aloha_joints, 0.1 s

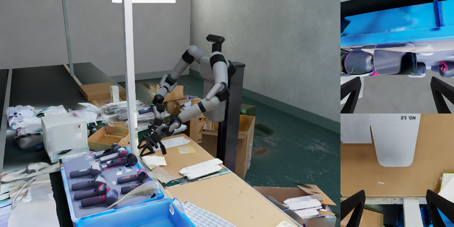R joints -34 20 -61 -95 -77 -33 -70, 422 43 76, 28 3 -96, -11 99 0, 77. L joints -39 53 -57 -82 -107 -10 -12, 571 279 126, 76 -9 -65, 12 99 0, 88. Camera 928 1691 869, -33 -88 -34, -94 35 0
[-0.686, 0.918, -0.999, -1.429, -1.874, -0.167, -0.202, 0.98, -0.591, 0.352, -1.061, -1.655, -1.350, -0.581, -1.214, 0.85]

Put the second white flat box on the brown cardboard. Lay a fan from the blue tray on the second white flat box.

[-0.669, 0.837, -0.962, -1.328, -1.918, -0.172, -0.171, 1.00, -0.591, 0.352, -1.061, -1.655, -1.351, -0.582, -1.215, 0.86]
